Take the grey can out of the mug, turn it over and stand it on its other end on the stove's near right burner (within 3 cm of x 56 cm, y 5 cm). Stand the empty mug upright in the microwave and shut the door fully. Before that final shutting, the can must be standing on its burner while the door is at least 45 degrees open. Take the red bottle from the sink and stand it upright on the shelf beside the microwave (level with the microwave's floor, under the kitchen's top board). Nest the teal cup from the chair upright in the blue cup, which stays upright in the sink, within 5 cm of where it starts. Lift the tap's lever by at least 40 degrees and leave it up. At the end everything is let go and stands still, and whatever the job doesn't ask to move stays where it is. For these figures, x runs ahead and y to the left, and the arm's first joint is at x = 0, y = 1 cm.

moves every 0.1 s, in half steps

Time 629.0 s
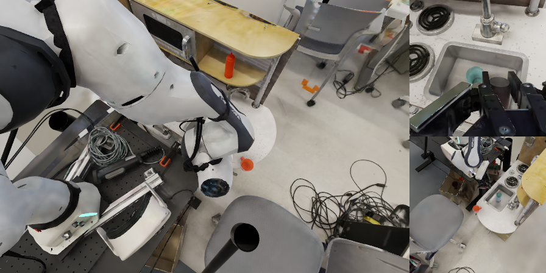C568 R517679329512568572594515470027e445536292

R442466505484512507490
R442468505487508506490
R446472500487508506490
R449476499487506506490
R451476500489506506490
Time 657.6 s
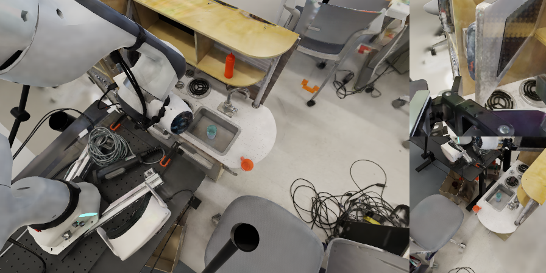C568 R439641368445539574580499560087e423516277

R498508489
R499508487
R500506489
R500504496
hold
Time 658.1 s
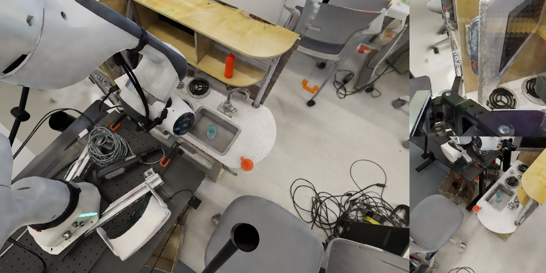C568 R439642366444540573579500561087e424517277

hold
R497500503
hold
hold
hold
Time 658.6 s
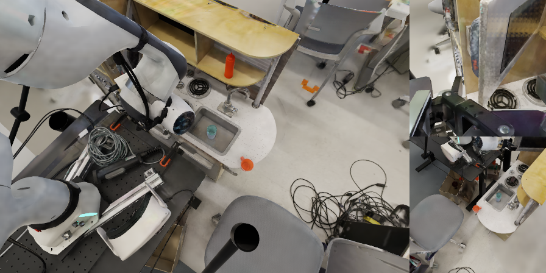C568 R439642366444539573579500561087e424517277

hold
R510500502500504500500e504502500
R537498510505510504500e521510502
R583498519509518510500e548522504
R636500525516530515500e581542506
R693512522522540520500e616564507
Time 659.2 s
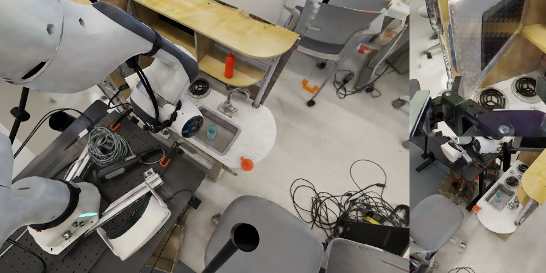C568 R450641368449536578584501555087e430520276

R740534506525550523500e642590506
R778566476525556523500e661616505
R707564476519540516500e624598506
R715590449518540514500e627616505
R727614419516544508500e623636503
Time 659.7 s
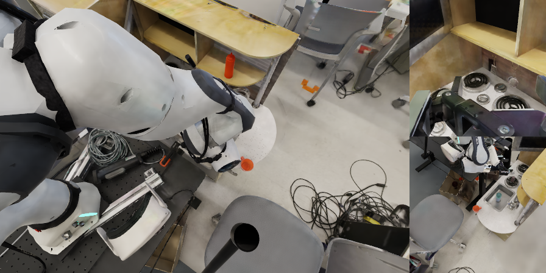C568 R493650361471521593596507528087e451535275

R677592438511534504500e590608505
R689618400508536501500e594630500
R692640367505536498500e592652495
R646610396504526495500e569622499
R642630369501524492500e567642494
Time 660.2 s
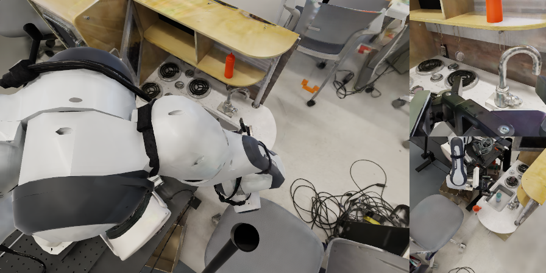C568 R524668340492518598599509507087e466554273

R630642353497522490500e560656489
R623654333494518487500e553672486
R602654332492512486500e544678481
R573642352493504484500e531670480
R549620386493498484500e517650483
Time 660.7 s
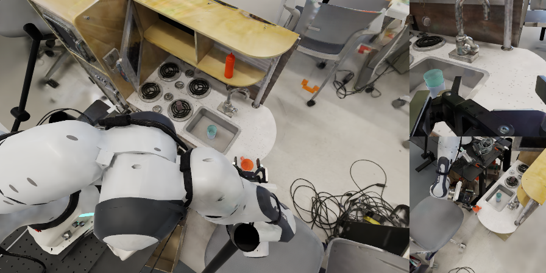C568 R543694306505523597600506493087e475580267

R532594424492494486500e508620490
R522562459494492487500e503586499
R518534486496494488500e500554506
R517514500498496489500
R516504504499496491500
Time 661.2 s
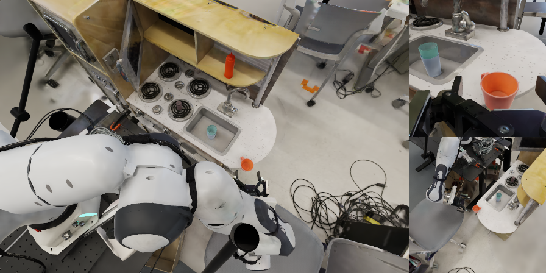C568 R545705298504525597600504495087e476594265

R513500505499498491500
R511500504498498493500
R510500502498498493500
R506502502498498493500
R503504503
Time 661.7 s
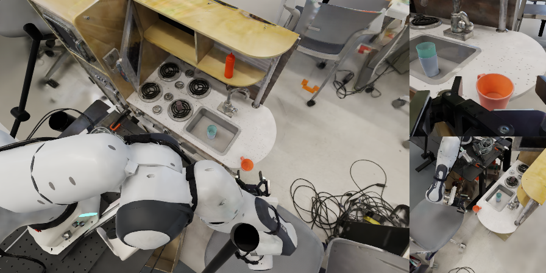C568 R547704298504525597600501496087e476595266

R501504503
hold
hold
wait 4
R501512513
R503526525
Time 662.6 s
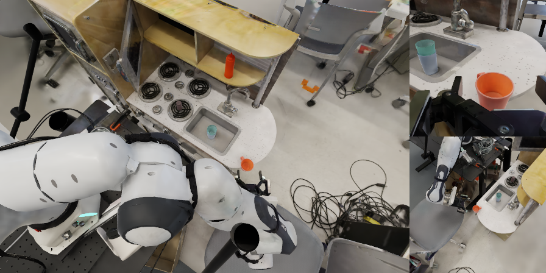C568 R547705298504525597600500496087e476596266

R503538536
R502544539
R505544536
R508534524
R512528518
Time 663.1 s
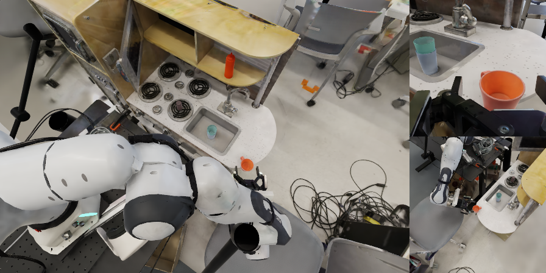C568 R546710304502524597600500498087e475601268

R514524514
R514524514
R513524516497504503500
R512526518497504503500e500508489
R512526518497504503500e500508489
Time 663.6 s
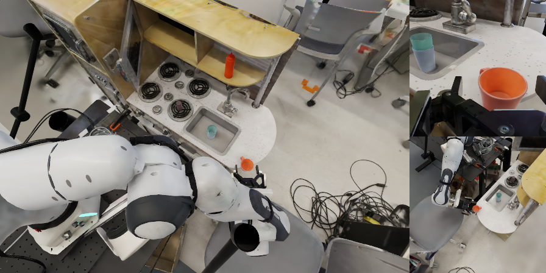C568 R546713306503524597600499497087e475603268

R510520513497504503500
R507514505
R507510498
R508506497
R506506496
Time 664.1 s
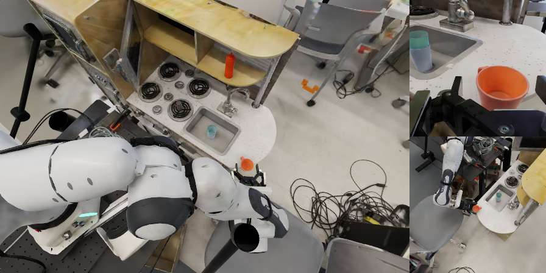C568 R547715307504524597600499496087e475604268

R505504498
hold
hold
hold
hold
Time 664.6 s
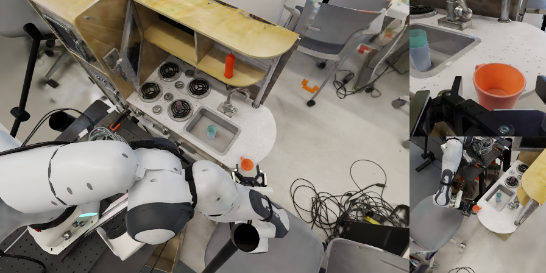C568 R548716307504525597600501496087e475604266

hold
hold
hold
R497498501500500500460
R497498501500500500460
R497498501500500500460
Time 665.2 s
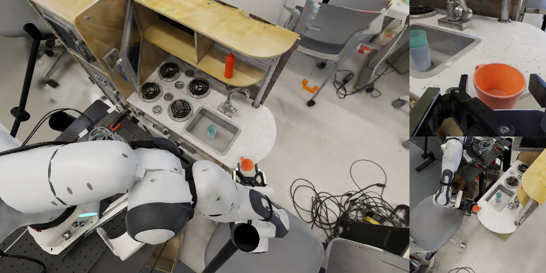C568 R548716307504525597600501496075e475604266

R497498501500500500460
R497498501500500500460
R497498501500500500460
R497500501500500500460
R497500501500500500460
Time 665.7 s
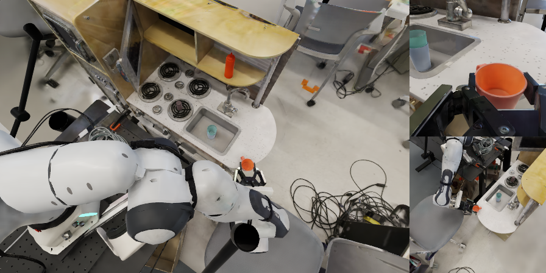C568 R548715307504525597600501496057e475604266

R493454506e507444503
R491410512e508398514
R478378530
R464360544
R440364565
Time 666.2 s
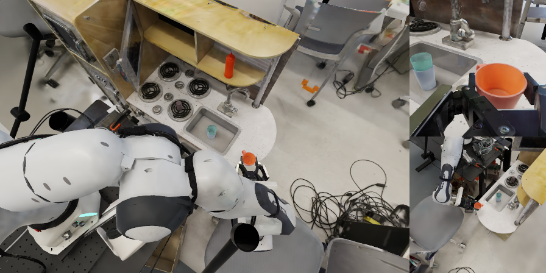C568 R547700312503524597600502497057e475589270

R422372579
R413380584
R412384584495504496490
R416382579495504496490
R422378573497506497490
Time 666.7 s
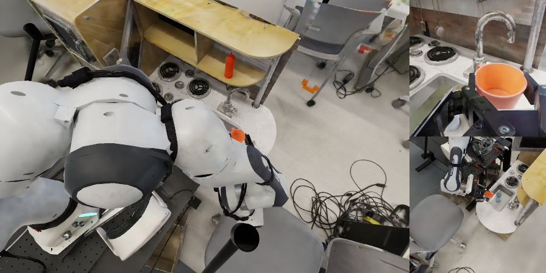C568 R532680330499525597600503500057e468563280

R429378571498508495490
R434378571498510495490
R438384570498510495490
R441390569498510495490
R443402568500510496490
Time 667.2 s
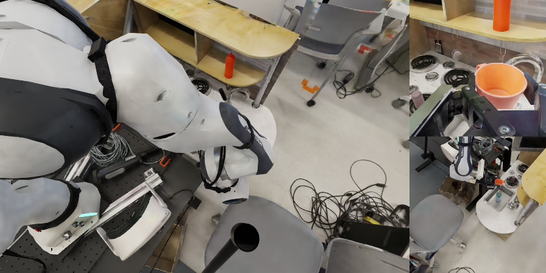C568 R517660346498526596600502501057e454542285

R447410565500512496490
R451426560501512498490
R454438557501512498490
R474456539501512498490
R476466540501514498490
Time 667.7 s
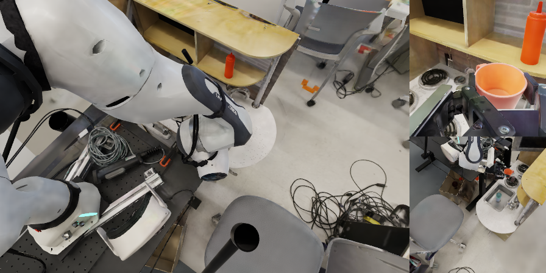C568 R505650358499527596600501501057e443531286

R474474544501514498490
R469478552501514498490
R461482560501512496490
R460486564502512494490
R464488559502512494490
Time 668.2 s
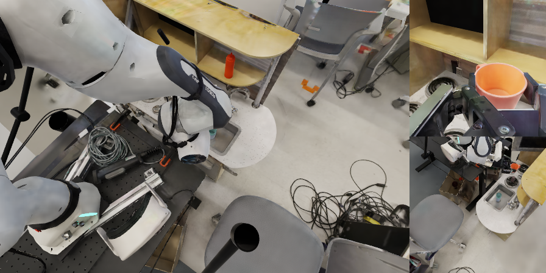C568 R494648369501527596600503498057e436527288

R466490560502512494490
R466490560502512494490
R469490559502512494490
R468490560503512493490
R467490562501512492490
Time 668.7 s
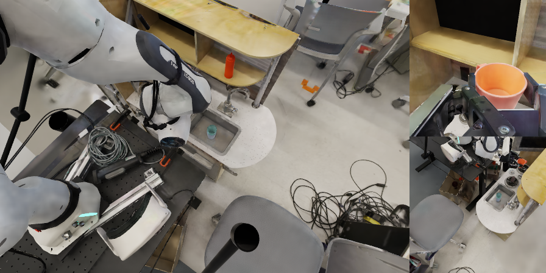C568 R480648383503526596600503496057e431525292

R470490559500512494490
R473490564502512494490
R475490570502512494490
R483492566502512494490
R496496576502512494490
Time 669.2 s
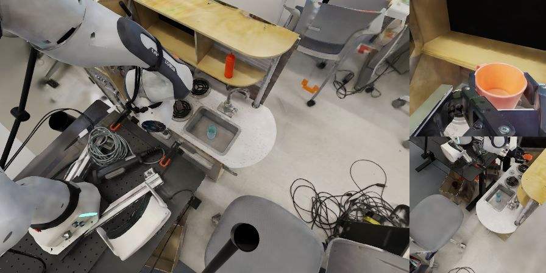C568 R468649395505526596600503494057e427525296

R511498588502510494490
R523500589502510494490
R538508596502510494490
R547516600501510496490
R553522607501510496490
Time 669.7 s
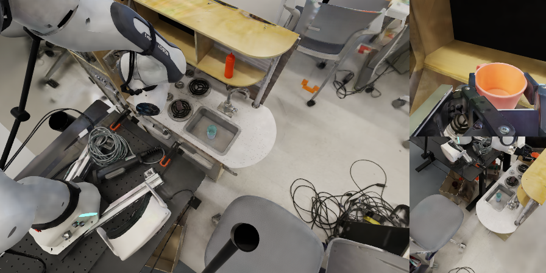C568 R465647408507526596600502493057e425527301

R554526609501508496490
R550524586501508498490
R548524581501510498490
R549522573501510498490
R547518572501510498490
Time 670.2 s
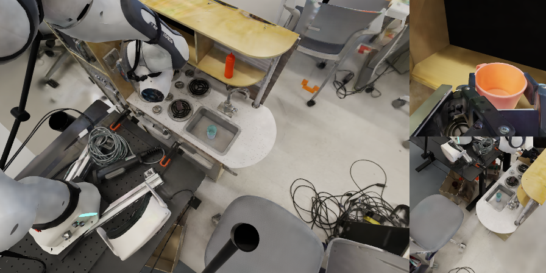C568 R467649420507526596600501493057e427533307

R545514561503510499490
R543516555502510501490
R541518548502510501490
R541518544502510501490
R540518541502510501490
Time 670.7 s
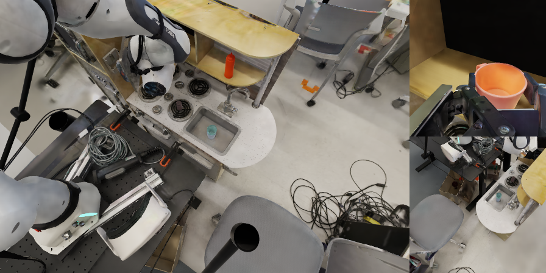C568 R468651427507526596600500493057e428537311

R539516537502508501490
R538520530502508501490
R538522523502508501490
R537524521502510501490
R536520518502508501490
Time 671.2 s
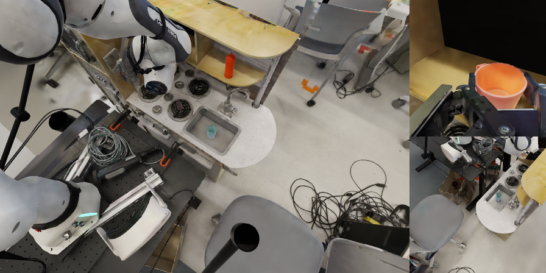C568 R469653429507526596600500493057e429539313

R536514518502508501490
R536510518502508501490
R534506518502508501490
R534506518502508501490
R535506516502508501490
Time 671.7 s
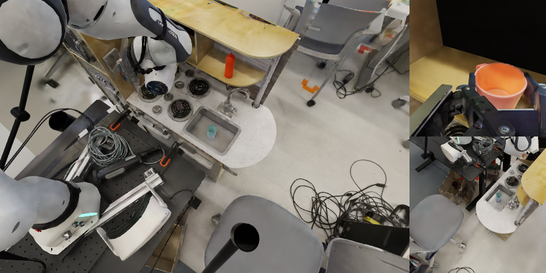C568 R469654430507526596600500492057e429539314

R531508514502508501490
R524508509502506501490
R516506504
R509504499
R501504496
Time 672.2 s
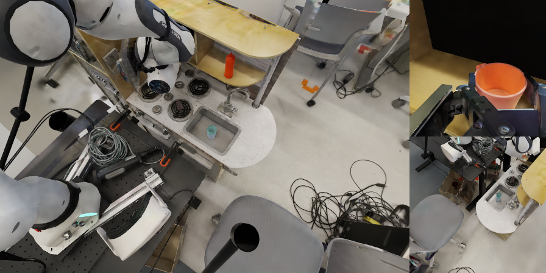C568 R473654432510525596599501489057e430542315

R498504495
R498504495
R496504494
R496504494
R496504494
R496504494
R496504494
R496504494
R497504497498500499531
R497504497498500499531
R496504494498500499531
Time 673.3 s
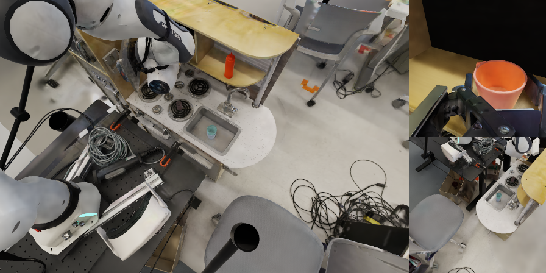C568 R474655431511526596599501489069e430542315

R496498499500500500523
R496482483503500499514
R494472466503500499506
R492468450
R492462443
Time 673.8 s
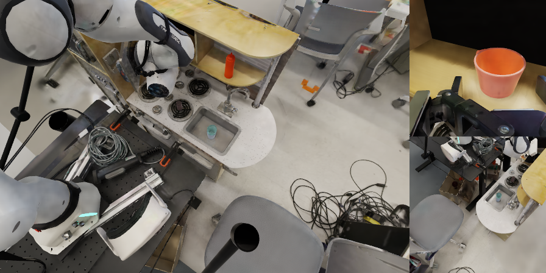C568 R473657427511528595599501488088e430541314

R491458445
R492460460505498498500
R492462467506496496500
R492464471506496496500
R491468473506496496500
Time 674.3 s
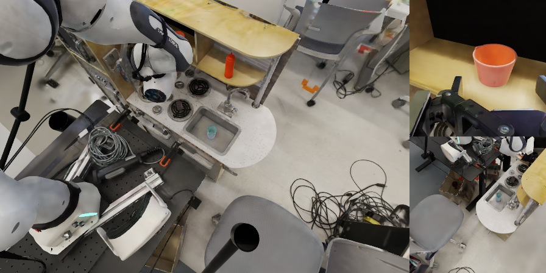C568 R473655421512528595599502487088e429537311

R491468473506496496500
R491468473506496496500
R491468473506496496500
R494468478506496496500
R494468483504494495500
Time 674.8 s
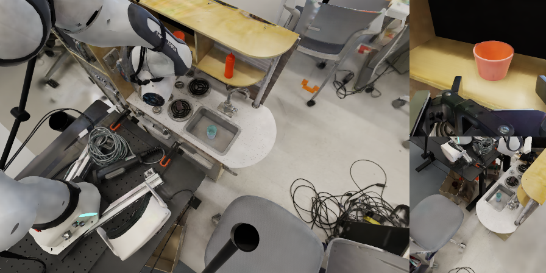C568 R472655418512528595599502487088e429535309

R494470489504494495500
R495472491504494495500
R494474493506494496500
R496474494506494496500
R496478494504496495500
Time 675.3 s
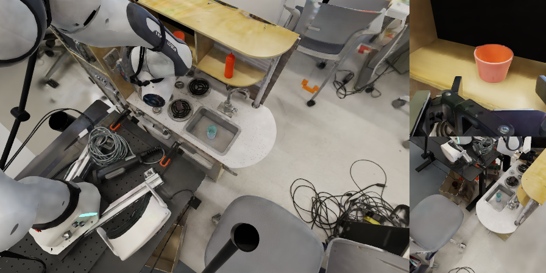C568 R472653417511527596599501488088e428534308

R497484497
R494490500
R493496502
R497502503
R499504502
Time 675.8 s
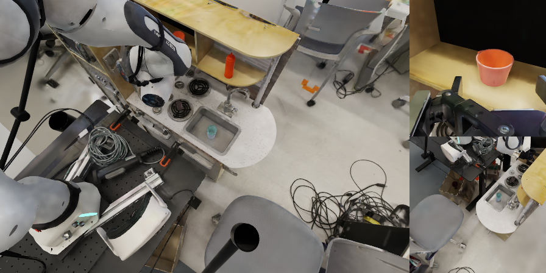C568 R471650416511525596599500489088e428533307

R501504503
R504504501
R503504503
R503504503
R501504503
R501504503
R501504503
R501504503
R501504503
R501504503
R501504503
R503502503
R503500503
R503500503
R503500503
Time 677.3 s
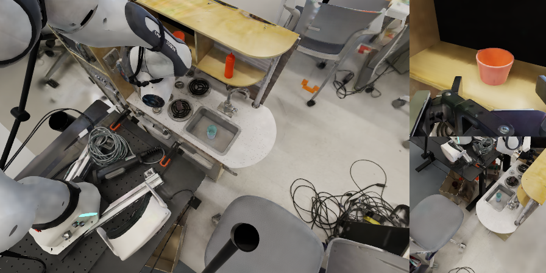C568 R471651416511526596599500489088e428533307

hold
hold
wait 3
R491496473500496500500
R483492444500490500500
R474488419500486500500
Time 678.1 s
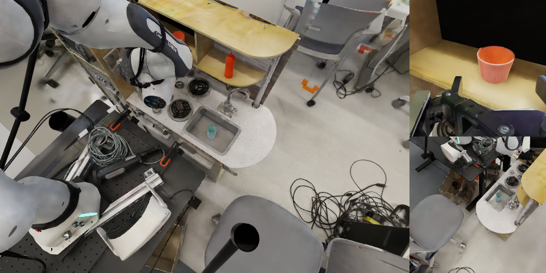C568 R471652414508526596600499492088e429533306

R469480398499484502500
R466470388499484502500
R461464386501484503500
R458460387500484504500
R456462388500484504500
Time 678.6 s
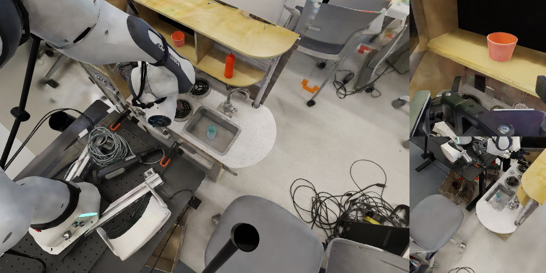C568 R467651398498526597600498502088e429528299

R456462388500484504500
R455462390500484504500
R455462390500484506500
R457462391500486506500
R456462393500486506500
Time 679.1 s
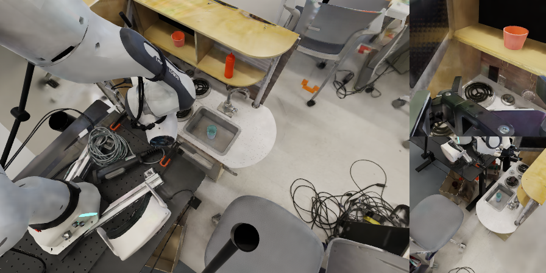C568 R461649380488526596599498513088e428523290

R455462395500486506500
R447462406500488506500
R438462418500490504500
R420462441500494504500
R408462462
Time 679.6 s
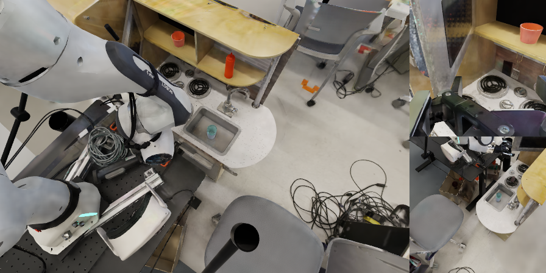C568 R453647367481527594598500520088e424519283

R401466489
R400470515
R403474535
R406482543
R435488545
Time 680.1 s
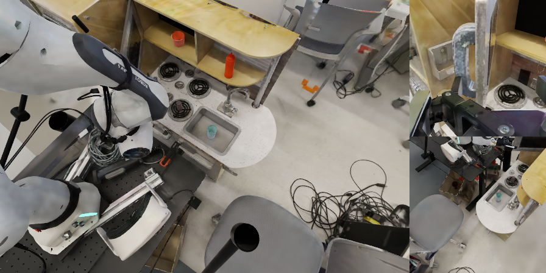C568 R437643373479524595598501522088e417516282

R463492546
R491492546
R508494550
R536498540496506499500
R556502528496506500500
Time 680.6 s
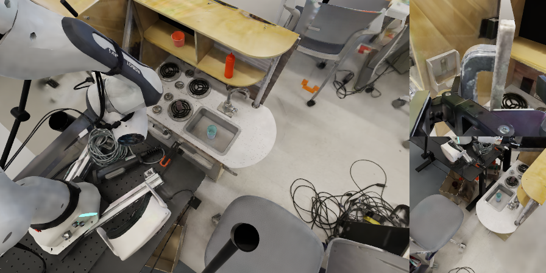C568 R435641381479524595598498522088e416516285

R578508515494508504500
R594508507494508504500
R604510502494506504500
R606510503494506504500
R604510508494506504500
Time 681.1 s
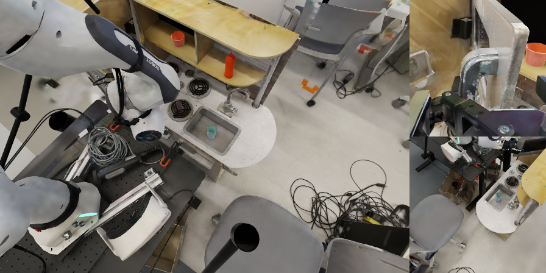C568 R451641383484524596598498517088e421518287

R600510513494506504500
R596510518494504504500
R596512523494504504500
R594512528493504506500
R595512533493506506500
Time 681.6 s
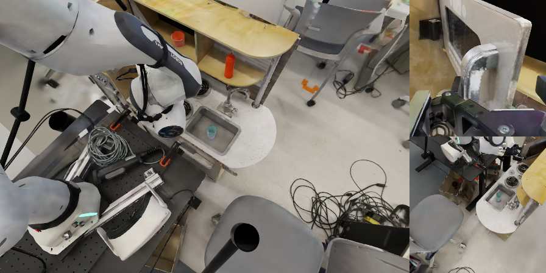C568 R468641387487524596599498514088e427522290

R592512538494506504500
R591512542494504504500
R566512530494502504500
R559512530494502504500
R556512528494504504500
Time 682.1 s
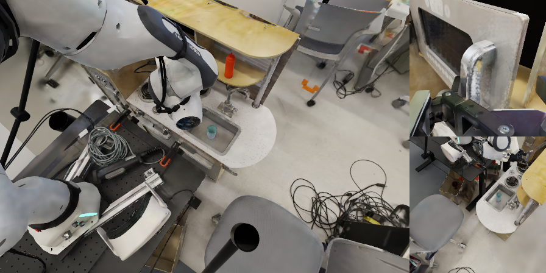C568 R481641394489523597599498511088e432527294

R549512523494504504500
R547510523494504504500
R541510520492504503500
R536510518492502503500
R527508513492502503500
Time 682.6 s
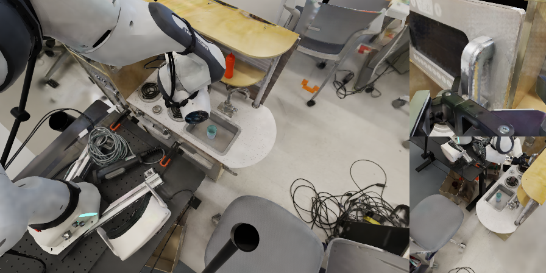C568 R488642399491523597599498510088e435530296

R522508511494502504500
R519508512494502504500
R517508511494502504500
R519508512492502503500
R518508514492502503500
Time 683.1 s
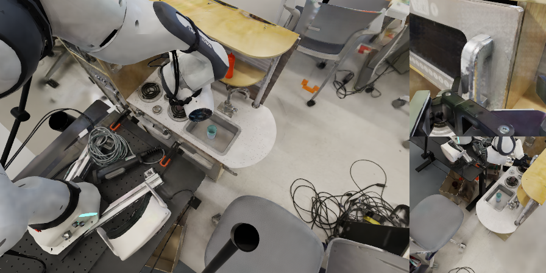C568 R490642401491523597600498510088e436531297

R517508511492502503500
R512506509492502503500
R510506506494502504500
R510506506494502504500
R510506506494502504500
R510506506492502503500
R510506506493502502500
